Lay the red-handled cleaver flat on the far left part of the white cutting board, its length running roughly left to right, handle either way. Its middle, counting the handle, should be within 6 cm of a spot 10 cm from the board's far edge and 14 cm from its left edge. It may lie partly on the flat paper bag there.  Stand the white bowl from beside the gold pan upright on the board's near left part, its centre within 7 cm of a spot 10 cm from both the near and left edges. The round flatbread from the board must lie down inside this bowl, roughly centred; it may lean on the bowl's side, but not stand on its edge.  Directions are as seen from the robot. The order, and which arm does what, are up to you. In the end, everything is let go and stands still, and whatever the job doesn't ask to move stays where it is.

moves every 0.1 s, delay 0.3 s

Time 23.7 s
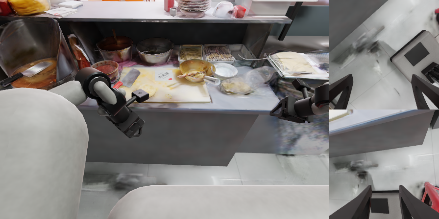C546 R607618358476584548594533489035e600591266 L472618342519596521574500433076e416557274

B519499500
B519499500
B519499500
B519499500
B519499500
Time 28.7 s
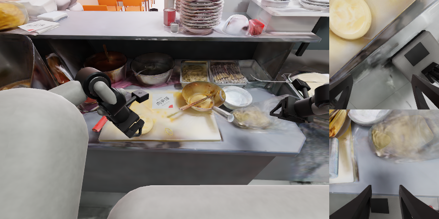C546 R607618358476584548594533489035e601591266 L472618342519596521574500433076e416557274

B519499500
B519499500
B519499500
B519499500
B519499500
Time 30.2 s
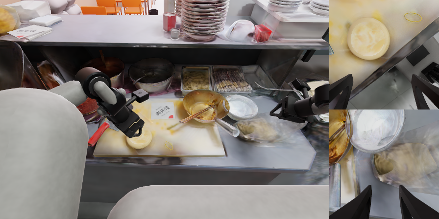C546 R607618358476584548594533489035e600591266 L472618342519596521574500433076e416557274

B519499500
B519499500
B519499500
B519498500
B519498500
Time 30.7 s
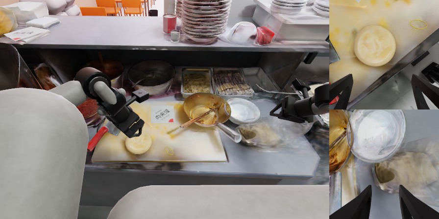C546 R607618358476584548594533489035e601591266 L472618342519596521574500433076e416557274

B519498500
B519499500
B519499500
B519499500
B519499500
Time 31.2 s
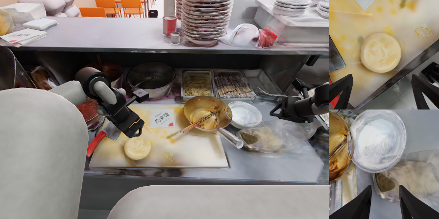C546 R607618358476584548594533489035e600591266 L472618342519596521574500433076e416557274

B519499500
B519499500
B519499500
B519499500
B519499500
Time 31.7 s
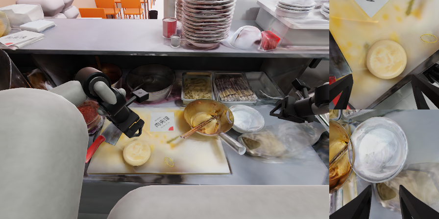C546 R607618358476584548594533489035e600591266 L472618342519596521574500433076e416557274

B519499500
B519499500
B514499500
B509499500
hold
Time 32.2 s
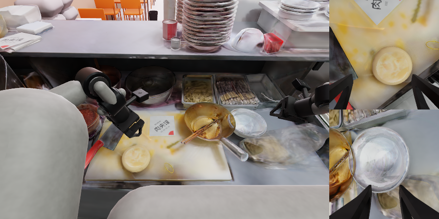C546 R607618358476584548594533489035e600591266 L472618342519596521574500433076e416557274

hold
hold
hold
L506513499501500499500
L512526498502500498500
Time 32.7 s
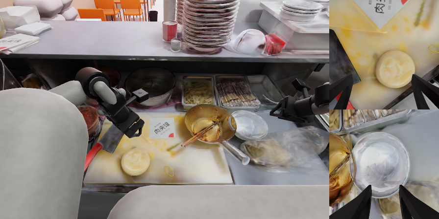C546 R607618358476584548594533489035e600591266 L472618342519596521574500433076e416558274

L513526494
L513524495500501498500e504507500
L512522500e504506501
L511521498501500498500
L508510501
L506511498
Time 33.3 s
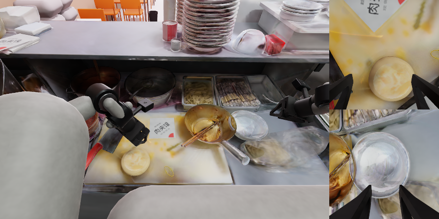C546 R607618358476584548594533489035e600591266 L477629341520595523574500433076e417563273

L507512498501500499500
L507513497
L506511497
L505508499
L505507499
